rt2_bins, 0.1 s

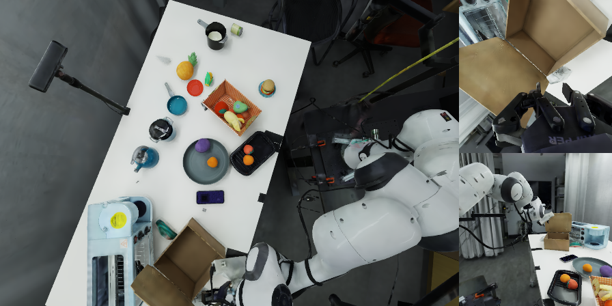R 819 386 243, 64 33 -69, -77 33 -55, 48. Camera 668 -52 886, -2 -10 -99, -98 18 0

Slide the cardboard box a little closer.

0 126 126 122 132 137 118 130
